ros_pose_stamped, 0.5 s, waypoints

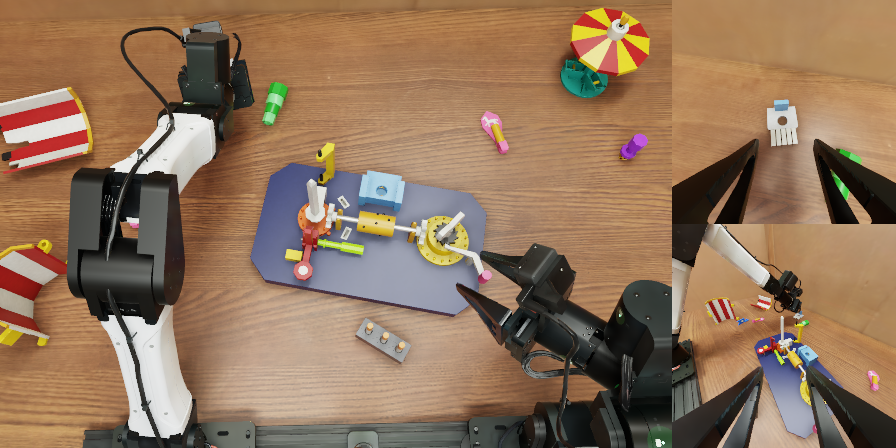R 186 -128 253, 62 72 -31, 76 -66 1, 44. L 577 220 75, 74 11 -66, 17 -98 4, 57. Camera 30 36 886, 33 -1 -94, -2 -100 0
right_pose: {position: {x: 0.1863, y: -0.1278, z: 0.2525}, orientation: {x: -0.736, y: -0.340, z: -0.535, w: 0.239}}
right_gripper: {position: 0.0444}
left_pose: {position: {x: 0.5768, y: 0.2199, z: 0.0755}, orientation: {x: -0.907, y: -0.086, z: -0.412, w: 0.019}}
left_gripper: {position: 0.0568}

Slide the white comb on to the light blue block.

right_pose: {position: {x: 0.1825, y: -0.1263, z: 0.2545}, orientation: {x: -0.734, y: -0.335, z: -0.535, w: 0.253}}
right_gripper: {position: 0.0438}
left_pose: {position: {x: 0.6123, y: 0.2277, z: 0.0546}, orientation: {x: -0.900, y: -0.118, z: -0.417, w: 0.049}}
left_gripper: {position: 0.0579}
